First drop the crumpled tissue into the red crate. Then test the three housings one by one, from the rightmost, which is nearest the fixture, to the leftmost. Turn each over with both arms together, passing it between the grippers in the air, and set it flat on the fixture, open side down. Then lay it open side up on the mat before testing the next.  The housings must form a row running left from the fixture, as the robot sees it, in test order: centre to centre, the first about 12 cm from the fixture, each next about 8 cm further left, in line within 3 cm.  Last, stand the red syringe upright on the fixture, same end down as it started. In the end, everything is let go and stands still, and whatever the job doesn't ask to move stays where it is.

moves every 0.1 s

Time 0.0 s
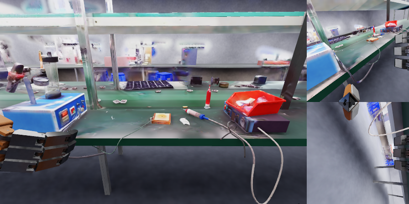C520 R605651321500584554400500500114e617639206 L398573354498536593593467514121e359591306 E500521

R500500500500500500460 L500500500500500500460
R500500500500500500460 L499497501501499499460
R500500500500500500507 L499496501501499499493
L499497501500500500486
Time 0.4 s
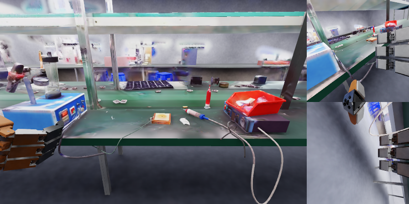C520 R605652320499584554400500499074e617639206 L398574353498535594593467514066e359591306 E500521

L499498501
L499498501
hold
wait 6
L497497501502499499500e497501498
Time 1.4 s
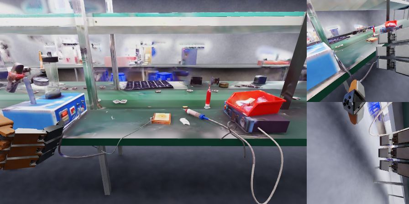C520 R605652320499584554400500499075e617639206 L397573354498535594593467514069e358591306 E500521

L487490504507495497500e487503491
L473479507514490495500e474504482
L460468507520487496500e464504473
L451456504526485499500e457499464
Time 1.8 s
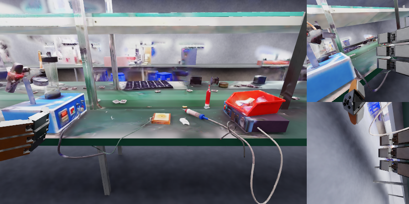C520 R605652320499584554400500500075e617639206 L384561357485511598589457518069e347591297 E500521

L450442497532484503500e453494457
L457430487536486509500e452485452
L473422479538489515500e455476451
L496419472538493520500e461466453
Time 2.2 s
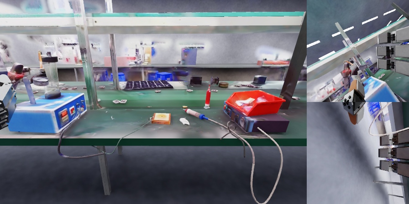C520 R605652320499584554400500499075e617639206 L370530351472453584592463511069e328584278 E500521

L524425467536498525500e468458458
L548438466533503528500e476453464
L564455467528507528500e484451473
L571472470523509526500e491454481
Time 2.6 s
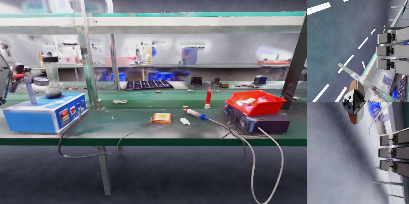C520 R605652320499584554400500499075e617639206 L391505336504414551600501494069e318565264 E500521

L567487474518510522500e497460489
L554498480512509517500e500470493
L532500488507505510500e501481497
L512501496502502503500e500493499
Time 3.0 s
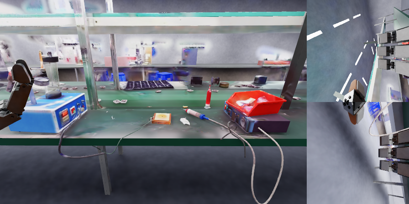C520 R605652320499584554400500499075e617639206 L410503329527410535596524486069e317554261 E500521

L502501500
hold
hold
hold
R504500500e502499500
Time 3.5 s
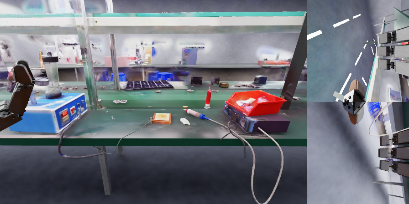C520 R605652320499584554400500499075e617639206 L410503329527410535596524486069e317554261 E500521

R517499501500501498500e510497499
R535497502500503496500e520494499
R552493504500503494500e531490499
R565486505501504493500e539484499
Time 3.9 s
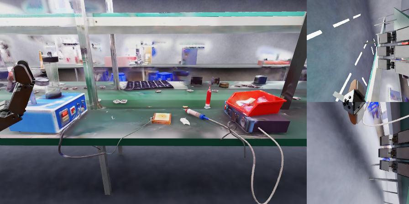C520 R623649322507583555400506504075e627635206 L410503329527410535596524486069e317554261 E500521

R575476506502504492500e545479500
R580464508503503490500e551472501
R580451509505503489500e553466503
R577437512506502489500e553460505
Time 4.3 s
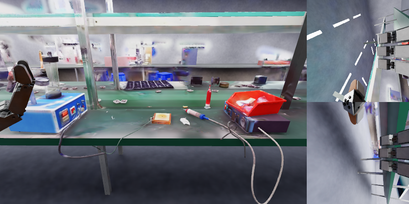C520 R656631325521578559402520509075e648623207 L410503329527410535596524486069e317554261 E500521

R568425515507500489500e552453507
R555414517508497488500e550447509
R542405519508495488500e546442511
R525403520508493488500e539439514
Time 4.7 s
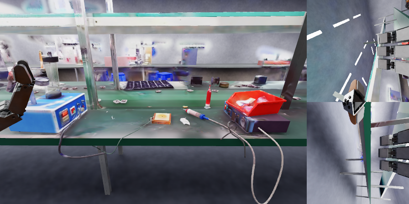C520 R678594333530566569407535508075e668601211 L410503329527410535596524486069e317554261 E500521

R508404521508492488500e533439516
R493408521507491489500e525441518
R481415520506489490500e519442517
R473427517505489491500e513447517
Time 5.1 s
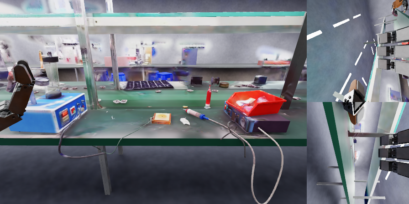C520 R675559341529554579412547500075e678579217 L410503329527410535596524486069e317554261 E500521

R470439515504490493500e508455516
R473451511503492494500e503465512
R476467508502493495500e501474509 L500502500
R485483505500496497500e500484505
